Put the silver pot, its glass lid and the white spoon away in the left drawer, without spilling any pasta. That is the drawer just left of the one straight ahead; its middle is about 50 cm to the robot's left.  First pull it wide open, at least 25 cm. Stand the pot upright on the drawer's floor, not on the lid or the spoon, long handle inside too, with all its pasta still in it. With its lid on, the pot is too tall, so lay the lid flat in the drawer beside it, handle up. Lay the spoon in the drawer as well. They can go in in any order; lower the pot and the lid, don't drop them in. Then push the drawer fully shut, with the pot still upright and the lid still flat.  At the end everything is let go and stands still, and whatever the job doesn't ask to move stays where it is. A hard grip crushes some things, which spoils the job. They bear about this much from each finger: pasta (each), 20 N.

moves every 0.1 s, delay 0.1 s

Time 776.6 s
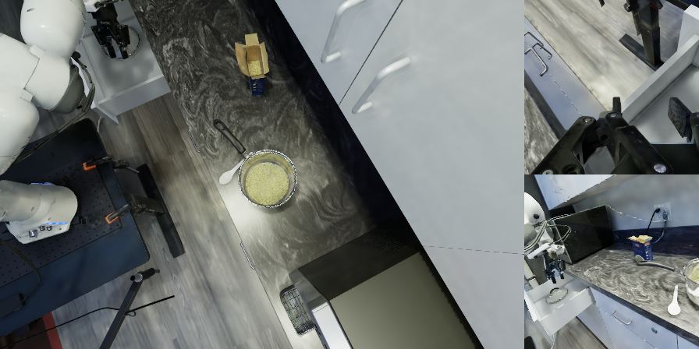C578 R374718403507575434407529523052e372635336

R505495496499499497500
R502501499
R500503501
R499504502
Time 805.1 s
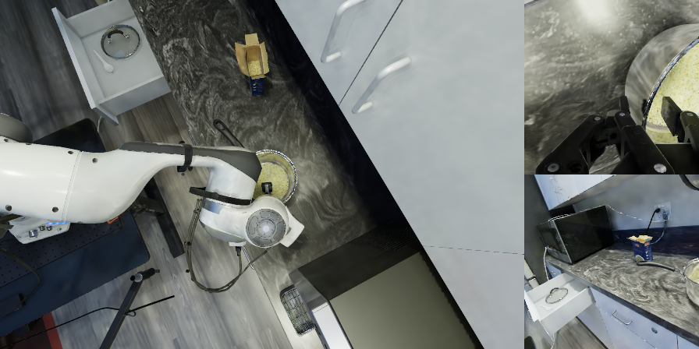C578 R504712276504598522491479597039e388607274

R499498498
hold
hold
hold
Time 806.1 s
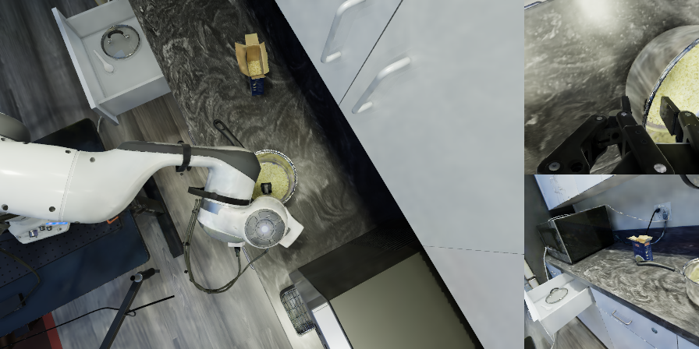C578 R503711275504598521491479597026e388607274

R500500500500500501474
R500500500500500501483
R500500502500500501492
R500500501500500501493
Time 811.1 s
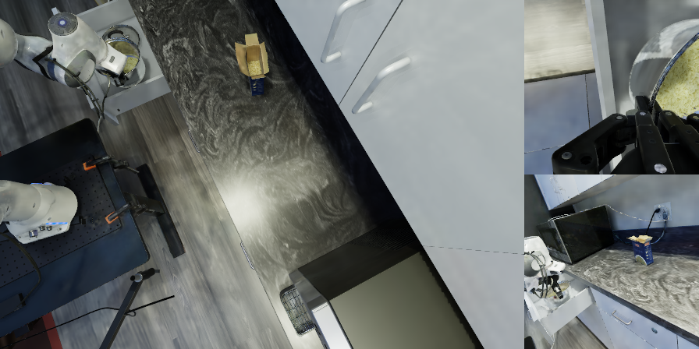C578 R368745397495599515467484593007e352593318

R504516518507500496493
R503509517507500497493
R503505516506500497493
R504503515506500496493
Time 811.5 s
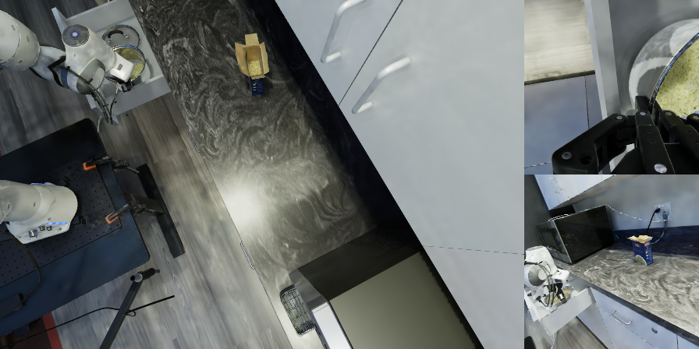C578 R368753399494599516467483593007e354599324

R504501514506499496493
R502502510506499497493
R501504508505500498493
R501506506504500498493
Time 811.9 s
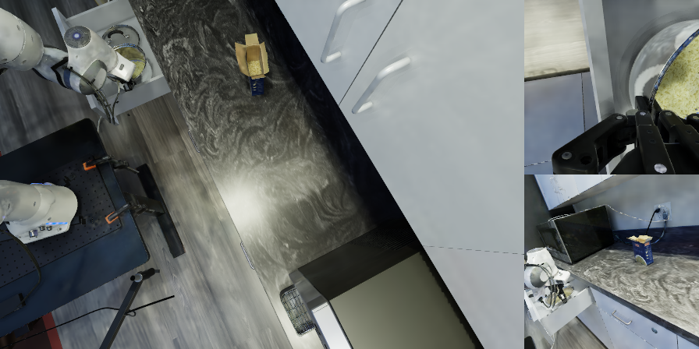C578 R369754401496598518467482593007e355601325

R500505506504500498493
R500504505504500498493
R499503505504499498493
R499502505504499498493
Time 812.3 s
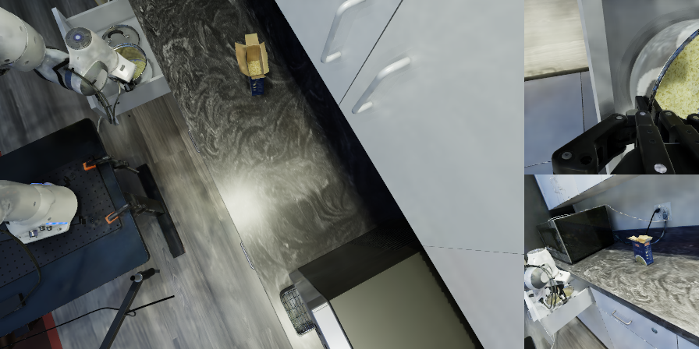C578 R369755401496598518467482593007e355601326

R499502505503499498493
R499502505503499498493
R499502504503500498493
R498502503
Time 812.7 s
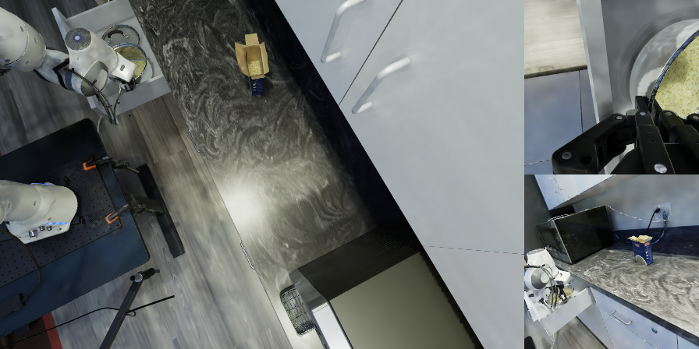C578 R369755402497598519466481592007e355601326

R498502502
R498502501
R498502500
R498502499
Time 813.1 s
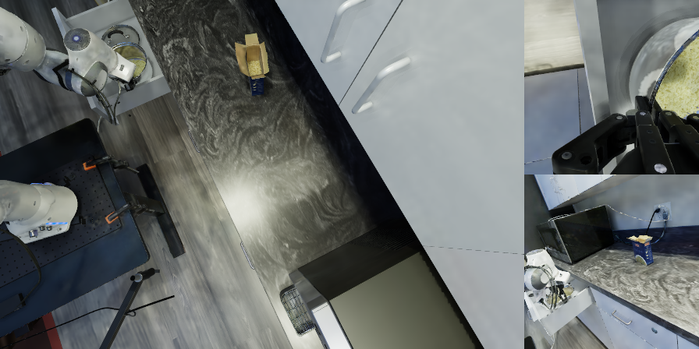C578 R369755402498598521466480592007e354602327

R498502499
R498502499
R498501498501500500517
R498501498501500500517
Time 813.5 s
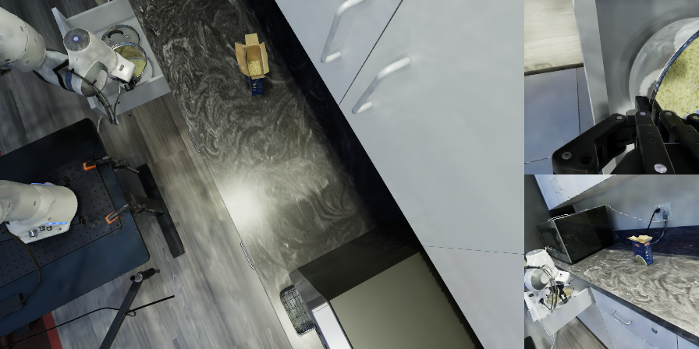C578 R369755402498598521466480592007e354602327

R498500498500500500516
R499499496499500501508
R501493492
R501486490
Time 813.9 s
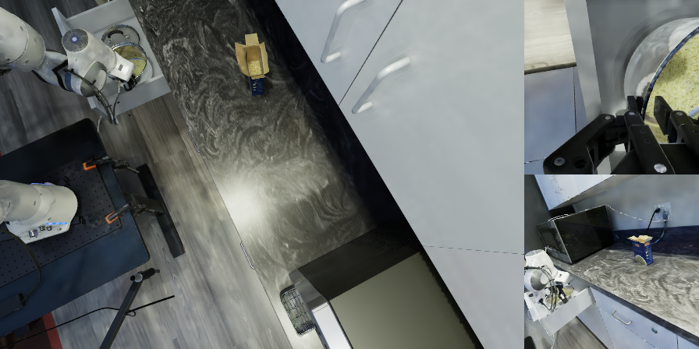C578 R369755404498597522466479592024e354601326

R501471487
R501455483
R493445481499501504500
R485440478499503508500
R472446476499506514500
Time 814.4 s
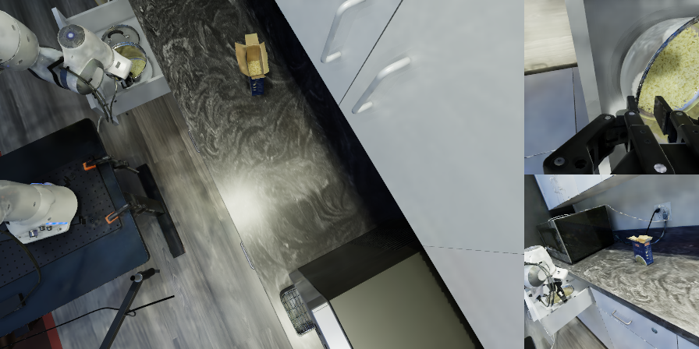C578 R367747403495597523470477592024e355597321

R462453477500507517500
R454461478500508521500
R449468477500509523500
R444472477501510526476
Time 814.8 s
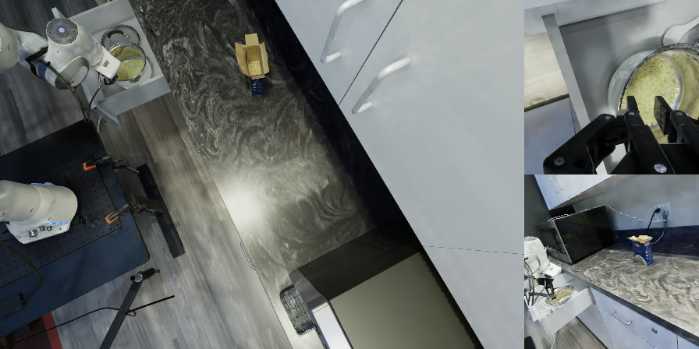C578 R354736400478594527486470594024e358591309

R442474478501511527476
R439478478502511529479
R437482480503512530489
R439490482503511530500
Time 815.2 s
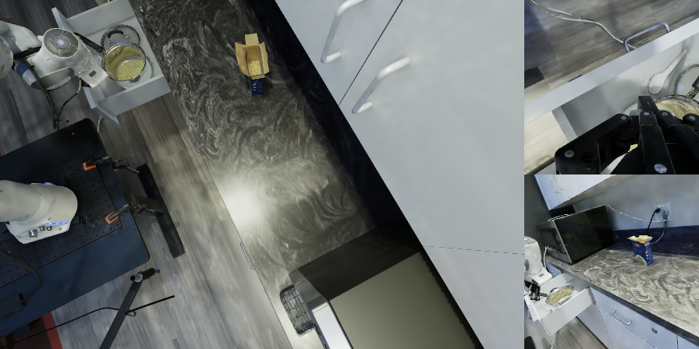C578 R336730395457585532509469595000e366592300

R443496486505512529500
R454508492505510523500
R461518496505507518500
R472527501505504512500
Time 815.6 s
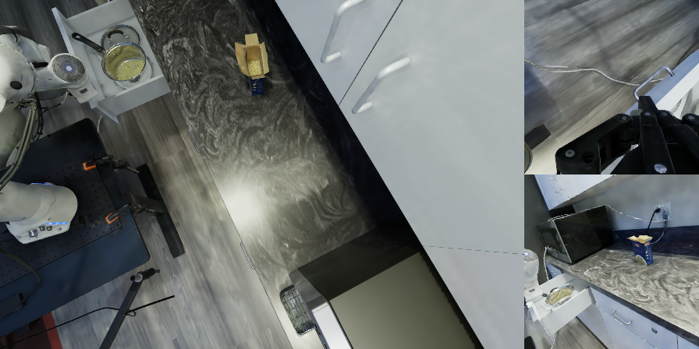C578 R321732391442572538527473592000e381604297

R483535504504502507500
R491533505503501503500
R495527508503500501500
R499515509503499500500
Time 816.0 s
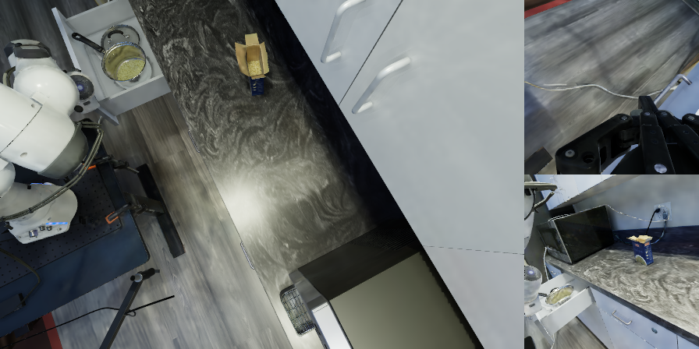C578 R315743390439568541532474591000e392620299

R502505508503498499500
R505500506503498498500
R507497503503498497500
R507497502502498497500
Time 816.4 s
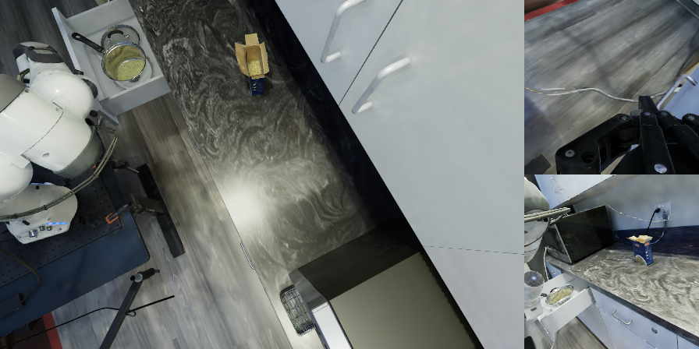C578 R315745392438566542533474591000e394626300

R506497501502498497500
R505497501502498497500
R505497500
R504497500
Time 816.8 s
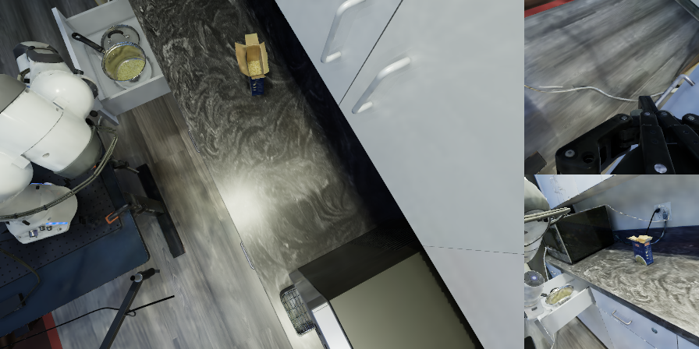C578 R315745392438566542530471591000e394625300

R504497500
R503497499
R501498499
R499498498
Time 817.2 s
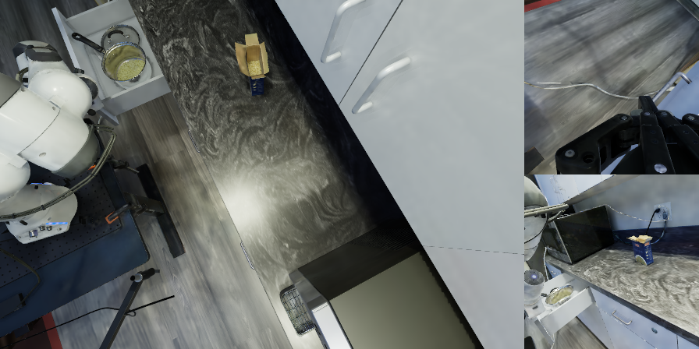C578 R317745393439567542529470591000e394624300

R497499498
R496499497
R496500497
R497500498
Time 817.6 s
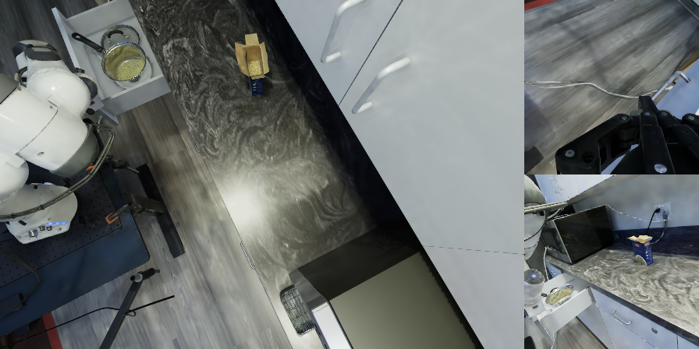C578 R317744393439568542530470591000e393624300

R498500499
R499499499
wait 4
R505500503500500498500
R510500505500499496500
R515500508500498494500
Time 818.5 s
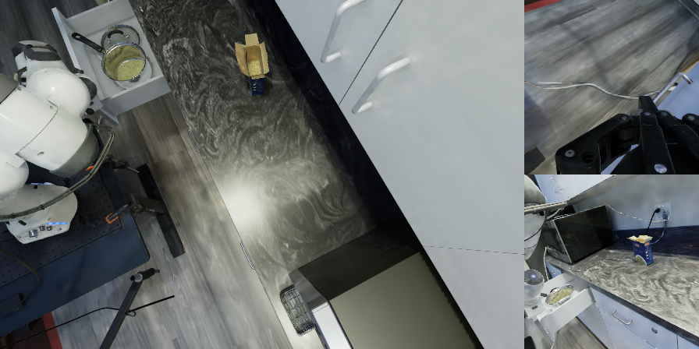C578 R317744392440568542530470591000e393623300

R518500510500498492500
R520501511500497491500
R521502512500497490500
R526504514500498489500
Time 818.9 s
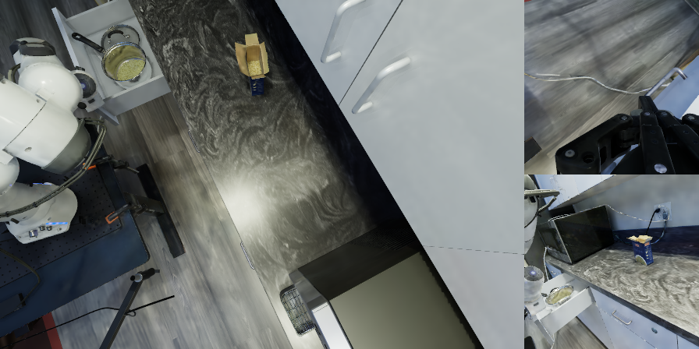C578 R319743394442571541525468591000e390619302

R529506515500499488500
R536509516500499486500
R543511519500499484500
R552513523501498480500
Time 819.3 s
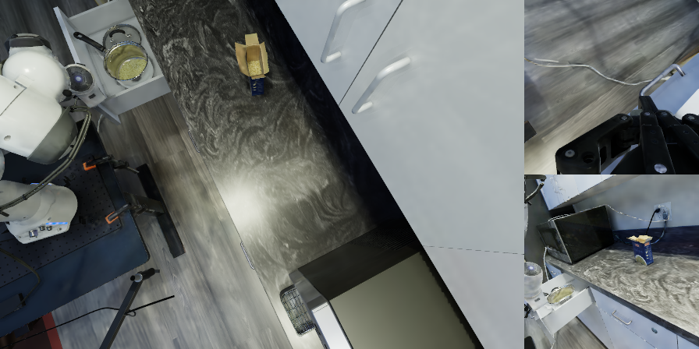C578 R324744396448575540519465592000e385613305

R560514525501497477500
R565515527501496475500
R567516527502496474500
R553514520501497480500
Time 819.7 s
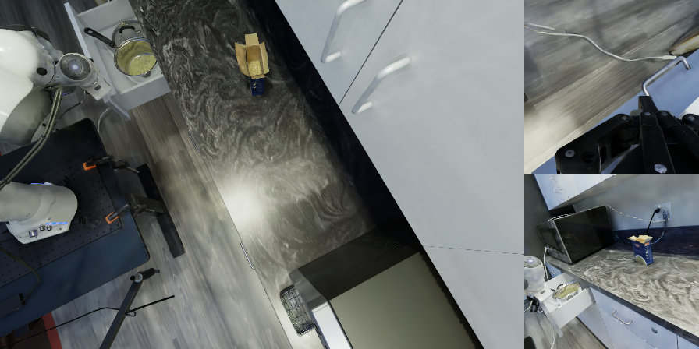C578 R336745402461584539509462592000e377607311

R551515519502497480500
R551517518502496479500
R541516513502496483500
R544517514501495481500
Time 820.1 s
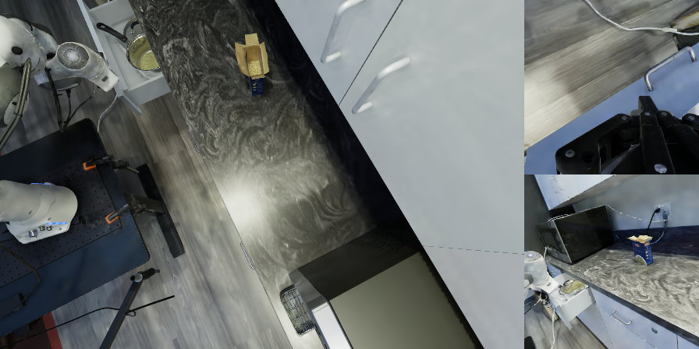C578 R348746407475588539500459591000e369603317

R548519515501495480500
R540519512501496483500
R544520514501495482500
R548522515501494480500
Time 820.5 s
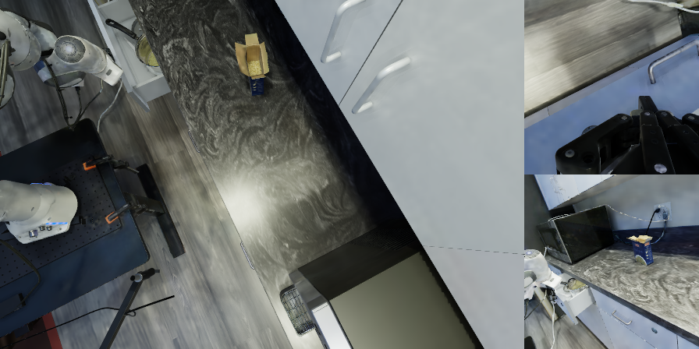C578 R357747411487591540491459591000e362603322

R541520511501495483500
R546521514501495481500
R550521517502494479500
R543520514501495482500
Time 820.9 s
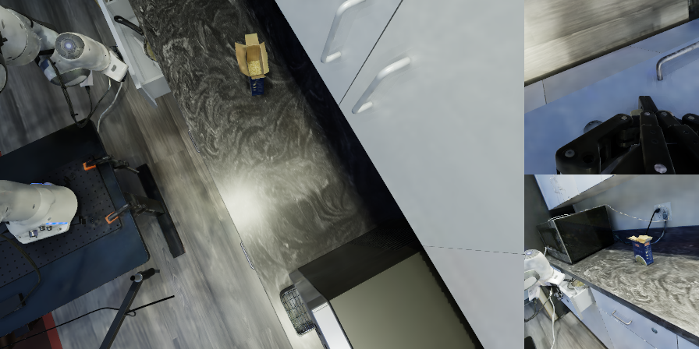C578 R366749414498592540482460590000e358604327

R548521516502495481500
R553522518502494479500
R545522514501495482500
R548523515501495481500
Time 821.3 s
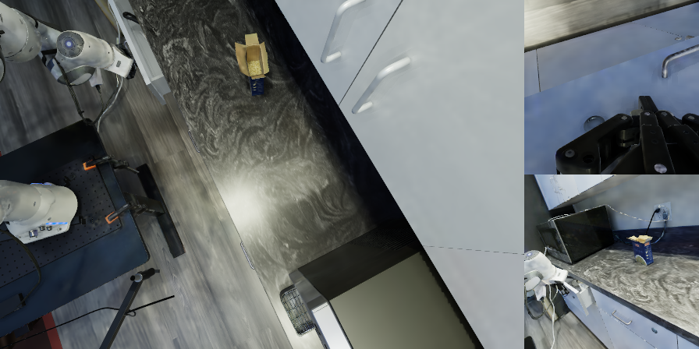C578 R375750419510590542474462589000e354607332

R549523515501494480500
R541522512501495483500
R540522511500495483500
R538522510500495483500
